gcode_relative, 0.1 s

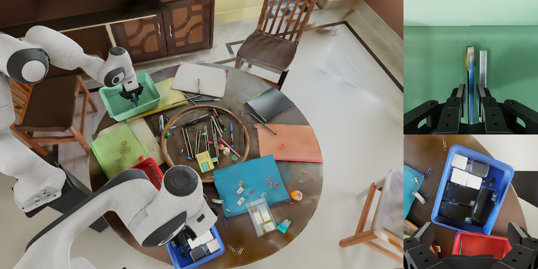R 332 -305 317, 0 0 -100, -100 -2 0, 85. L 561 430 42, 0 0 -100, -97 25 0, 15. Camera 242 -466 1122, 35 38 -86, 74 -67 0

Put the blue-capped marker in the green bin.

T2 G91 G1 X1.0 Y-2.4 Z18.8 A0.0 B0.0 C0.0 S23.9
